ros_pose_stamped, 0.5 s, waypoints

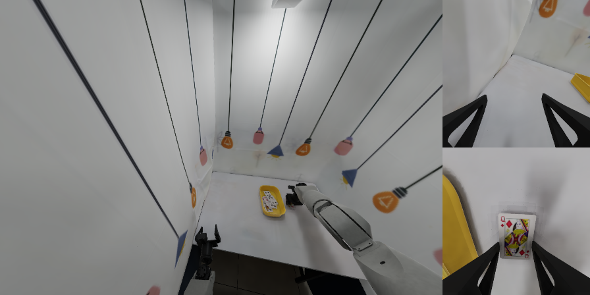R 647 -476 29, 7 1 -100, -11 -99 -2, 54. L 452 133 105, 99 0 -15, 4 -96 27, 90. Base. Camera 153 60 952, 79 0 -61, 0 -100 0
right_pose: {position: {x: 0.6468, y: -0.4760, z: 0.0295}, orientation: {x: -0.998, y: 0.056, z: -0.033, w: 0.007}}
right_gripper: {position: 0.0542}
left_pose: {position: {x: 0.4525, y: 0.1328, z: 0.1047}, orientation: {x: 0.751, y: 0.103, z: 0.645, w: 0.091}}
left_gripper: {position: 0.0896}
base: {forward: 0.0000, left: 0.0000, turn_left: 0.000}

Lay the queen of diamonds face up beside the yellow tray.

right_pose: {position: {x: 0.6369, y: -0.4844, z: 0.0179}, orientation: {x: -0.998, y: 0.059, z: -0.027, w: 0.003}}
right_gripper: {position: 0.0511}
left_pose: {position: {x: 0.4550, y: 0.1320, z: 0.1089}, orientation: {x: 0.749, y: 0.104, z: 0.648, w: 0.093}}
left_gripper: {position: 0.0894}
